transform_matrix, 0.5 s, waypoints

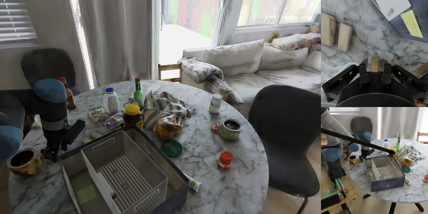R 294 44 30, -10 20 -97, -90 -43 0, 46. Camera 138 -516 557, 68 47 -57, 58 -82 2
matrix: 0.421 -0.902 -0.096 0.294 -0.879 -0.432 0.203 0.044 -0.225 -0.001 -0.974 0.030; gripper: 0.046

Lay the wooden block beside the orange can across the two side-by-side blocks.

matrix: 0.428 -0.898 -0.098 0.294 -0.875 -0.439 0.202 0.046 -0.225 -0.001 -0.974 0.025; gripper: 0.006
